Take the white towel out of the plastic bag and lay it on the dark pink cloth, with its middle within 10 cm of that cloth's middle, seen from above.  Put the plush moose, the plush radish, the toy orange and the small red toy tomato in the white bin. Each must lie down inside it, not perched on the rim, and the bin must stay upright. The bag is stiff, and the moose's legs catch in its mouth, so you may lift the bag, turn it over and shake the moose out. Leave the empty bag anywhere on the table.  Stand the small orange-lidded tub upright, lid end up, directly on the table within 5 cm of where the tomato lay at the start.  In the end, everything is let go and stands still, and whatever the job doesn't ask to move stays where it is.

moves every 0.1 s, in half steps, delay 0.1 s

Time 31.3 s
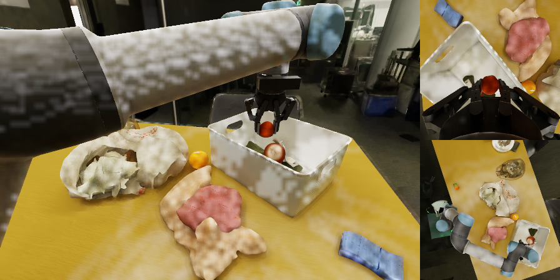C529 R541577388500600500400500499038

R550754537500468500490
R535700527500476500490
R523666519500480500490
R513608509500486500490
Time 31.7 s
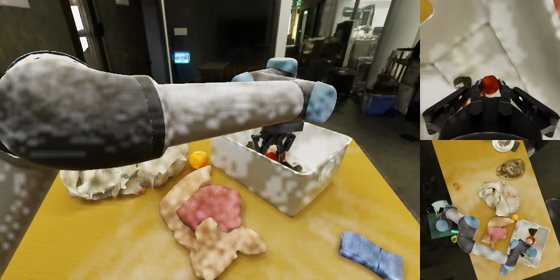C529 R546604393500600500401500487038

R507566505499492502490
R503536502
R502518501
R500510500
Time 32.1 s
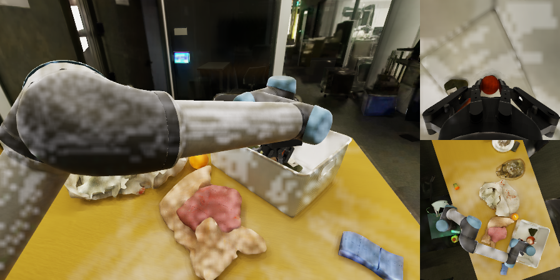C529 R547611393500600500401500484038

R500504500
hold
hold
hold
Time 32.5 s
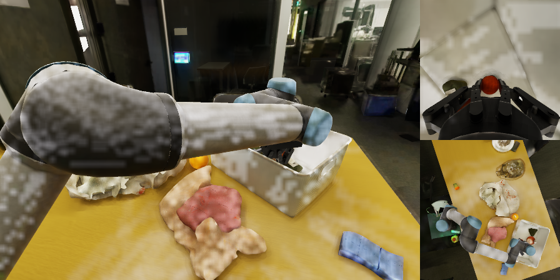C529 R547612393499600500401499484038

hold
R500500500501500498521
R500500500501500498521
R500500500501500498521
R500498500500500500521
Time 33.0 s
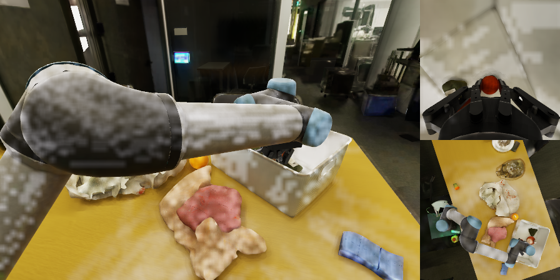C529 R547612393500600500401499484040

R500496500500500500518
R500496500
R500496500
R500496500
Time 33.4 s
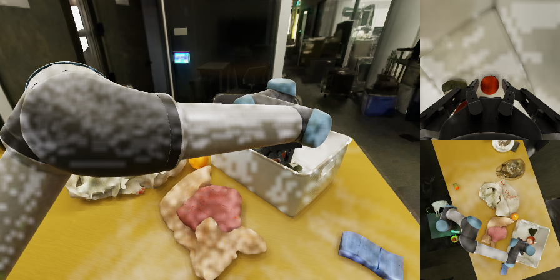C529 R547612393499600500401499484059

R500496500
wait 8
R500480503
R498428510502498501500
R489356516502494501500
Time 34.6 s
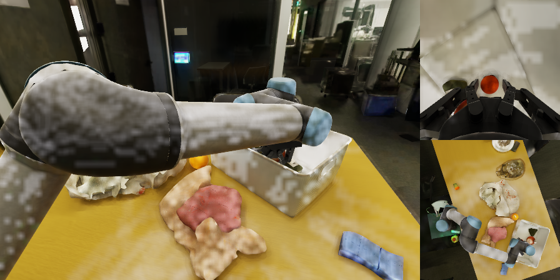C529 R547611394500600500401500484059

R473286518502492504500
R456240513502490504500
R458286507502492504500
R451296500502492504500
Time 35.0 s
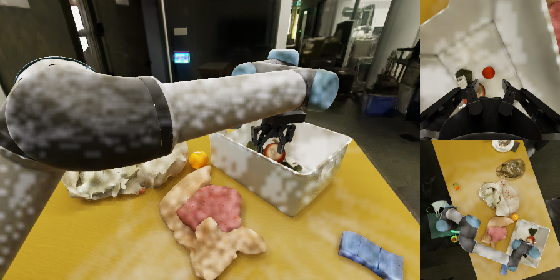C529 R545590396498600501402499481059

R455340495502494504500
R466388496
R476428496
R487462498
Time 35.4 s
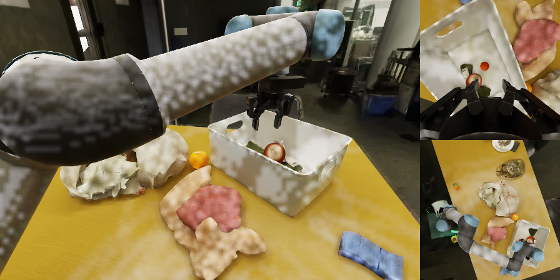C529 R540568395497600501402497478059

R494482498
R497492498
R498496499
hold
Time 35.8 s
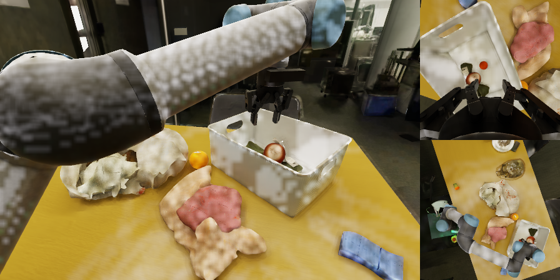C529 R539566395496600501403497478059

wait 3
R494500501
R475500507502496501500
R448498515504490505500
R411498523507482507500
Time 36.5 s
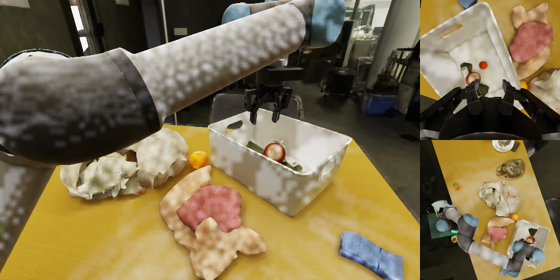C529 R538565395496600502403497477059

R370498528509474511500
R330498530511466515500
R290500528512458518500
R254502520515452520500
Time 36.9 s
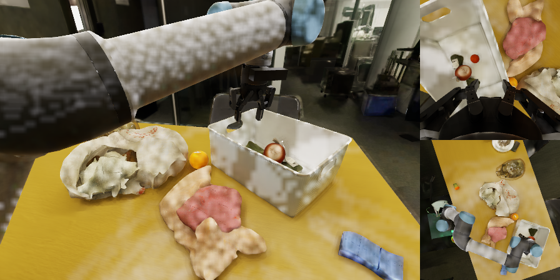C529 R524565399492600505406494468059

R220506509517448524500
R276508502513458519500
R257514488515456520500
R235520470517452521500
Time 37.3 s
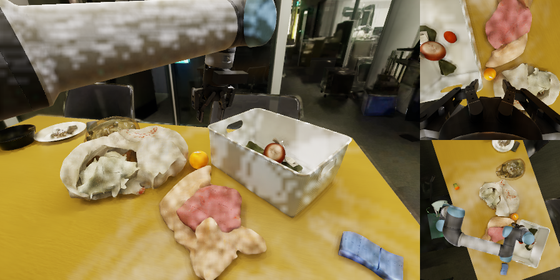C529 R491564401481598509416488447059

R287520473515462518500
R254526454517456521500
R229536434520452524500
R279532442515460520500
